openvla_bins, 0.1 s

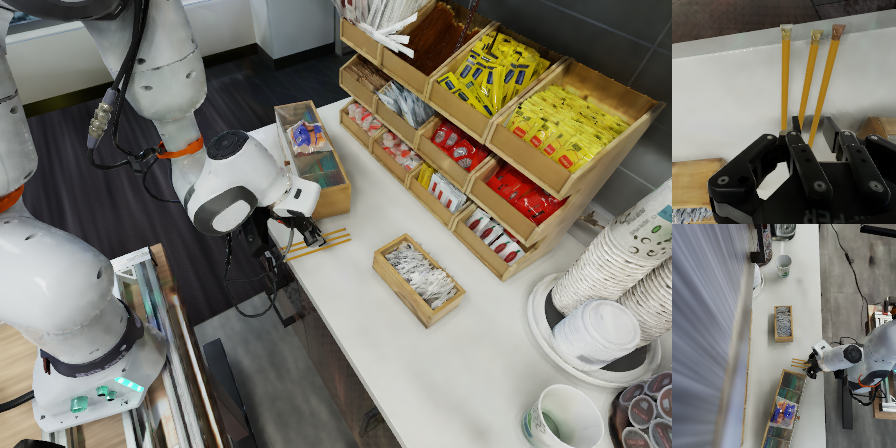R -42 29 866, 39 46 80, -37 -71 59, 30. Camera 708, 0 -63 -78

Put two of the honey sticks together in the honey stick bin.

128 128 128 128 128 128 0
